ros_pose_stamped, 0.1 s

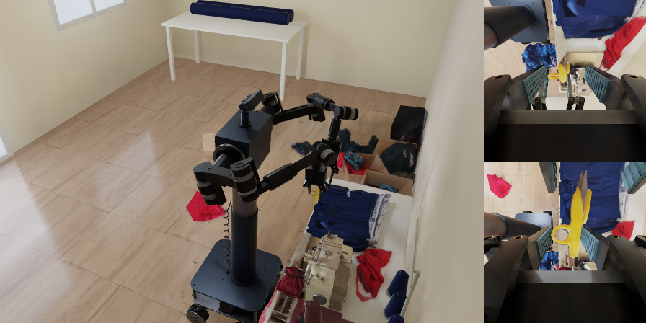R 396 -36 328, 0 30 -95, 100 1 0, 47. L 417 16 371, 0 -41 -91, 100 0 -1, 61. Camera 671 -1574 1574, -33 75 -57, 92 40 0
right_pose: {position: {x: 0.3958, y: -0.0364, z: 0.3283}, orientation: {x: -0.696, y: -0.701, z: -0.108, w: 0.110}}
right_gripper: {position: 0.0469}
left_pose: {position: {x: 0.4170, y: 0.0159, z: 0.3711}, orientation: {x: 0.691, y: 0.692, z: -0.149, w: 0.146}}
left_gripper: {position: 0.0612}

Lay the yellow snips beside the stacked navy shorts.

right_pose: {position: {x: 0.3956, y: -0.0365, z: 0.3283}, orientation: {x: -0.696, y: -0.702, z: -0.108, w: 0.109}}
right_gripper: {position: 0.0363}
left_pose: {position: {x: 0.4170, y: 0.0130, z: 0.3653}, orientation: {x: 0.691, y: 0.692, z: -0.149, w: 0.146}}
left_gripper: {position: 0.0513}
